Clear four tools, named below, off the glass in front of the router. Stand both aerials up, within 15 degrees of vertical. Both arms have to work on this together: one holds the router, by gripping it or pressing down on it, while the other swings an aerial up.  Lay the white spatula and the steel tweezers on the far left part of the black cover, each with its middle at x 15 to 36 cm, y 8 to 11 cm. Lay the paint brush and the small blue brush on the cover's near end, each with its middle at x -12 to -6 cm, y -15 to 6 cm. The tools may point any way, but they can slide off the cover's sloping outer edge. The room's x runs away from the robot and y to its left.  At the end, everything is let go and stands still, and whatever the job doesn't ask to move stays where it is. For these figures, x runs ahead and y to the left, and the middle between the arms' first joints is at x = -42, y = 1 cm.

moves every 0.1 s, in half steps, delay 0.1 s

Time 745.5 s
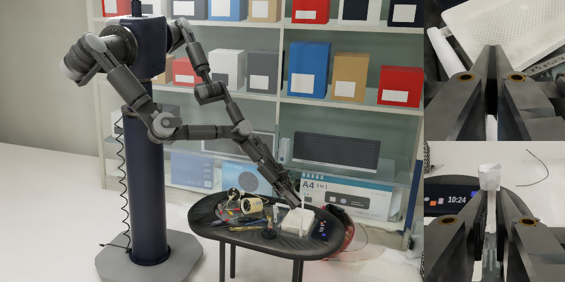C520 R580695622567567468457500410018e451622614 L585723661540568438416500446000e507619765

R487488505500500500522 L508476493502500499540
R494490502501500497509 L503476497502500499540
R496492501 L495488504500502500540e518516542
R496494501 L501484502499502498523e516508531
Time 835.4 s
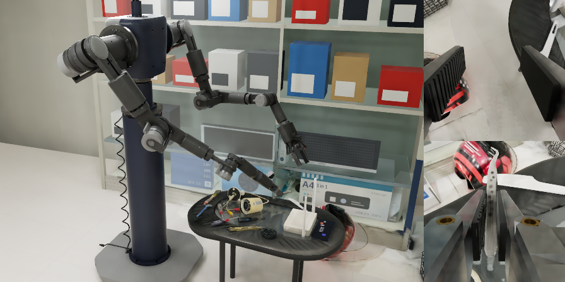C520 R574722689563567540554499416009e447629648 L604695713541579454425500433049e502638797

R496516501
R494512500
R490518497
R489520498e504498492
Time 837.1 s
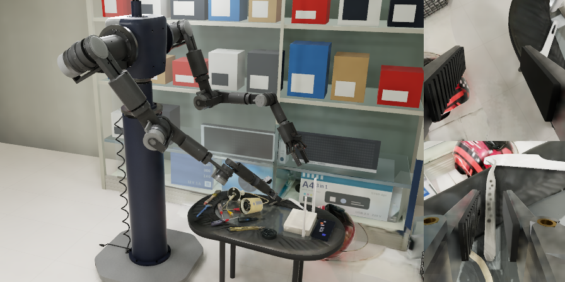C520 R572726689563567540552502415020e448628647 L604695713541579454425500433049e502638797

R499474496497498499531
R499474496497498499531
R499472498499500498520e486512473
R499474498e488510473
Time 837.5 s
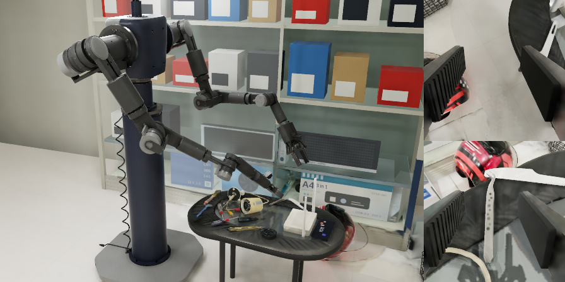C520 R572721689563567540553501415046e443632645 L604695713541579454425500433049e502638797

R499476496
R502472499
R502480499
R501494497
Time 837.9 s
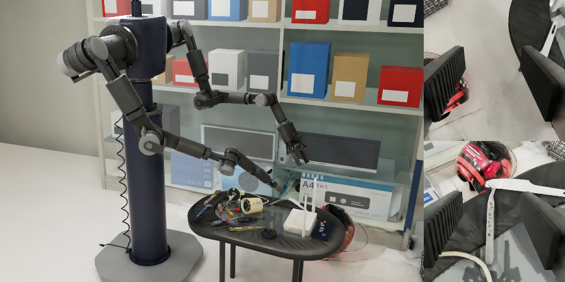C520 R572715689563567540553501415049e441634641 L604695713541579454425500433049e502638797

hold
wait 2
R499498492e498502494
R498494467501504502500e491508482
R497488433501510504500e481514465
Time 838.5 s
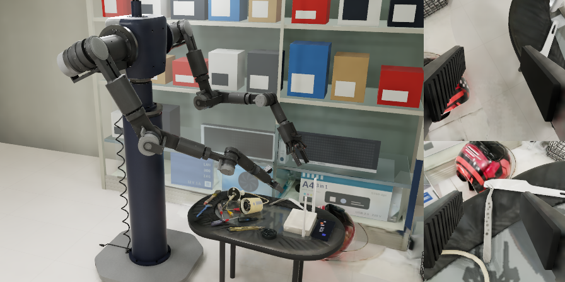C520 R572714687563567540552501415049e440635639 L604695713541579454425500433049e502638797

R490480403502514506500e471520449
R481476379500516506500e461522435
R472470361500518506500e455522425
R459466353499520509500e448520417
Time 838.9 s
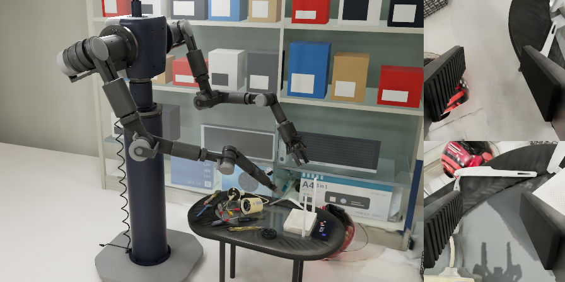C520 R569709667564569535543505410049e434639628 L604695713541579454425500433049e502638797

R445464352495522510500e443516414
R436460355493524509500e438510414
R432456367490524508500e440504418
R430458379490522508500e444498423
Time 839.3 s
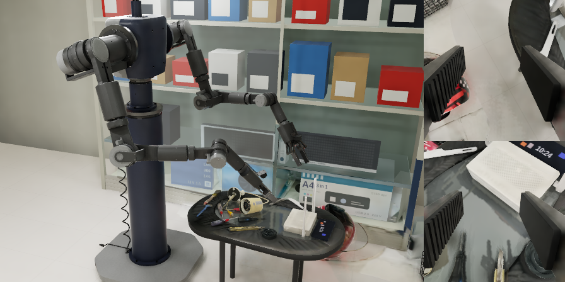C520 R559701642563574524529507404049e424642613 L604695713541579454425500433049e502638797

R434458403491520505500e450496433
R441464421491516503500e457494446
R453474443492510503500e468494459
R472486465496506501500e483494476
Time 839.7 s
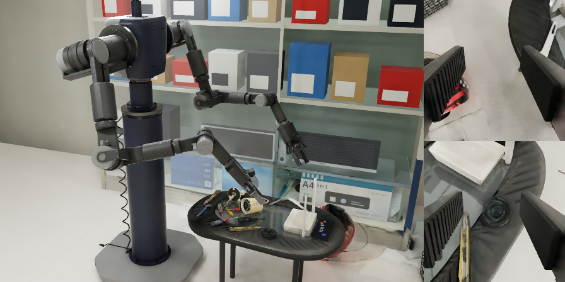C520 R544692620562578509513502401049e413641599 L604695713541579454425500433049e502638797

R491494486e495498491
hold
hold
hold
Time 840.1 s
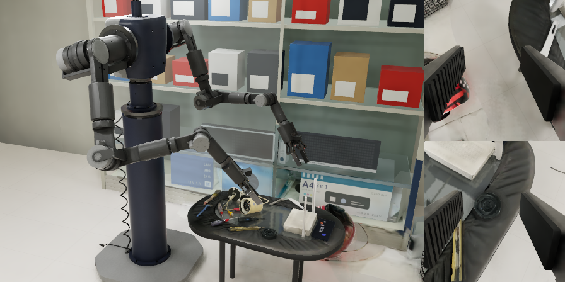C520 R541691617562578507511500401049e410641596 L604695713541579454425500433049e502638797

hold
hold
hold
hold
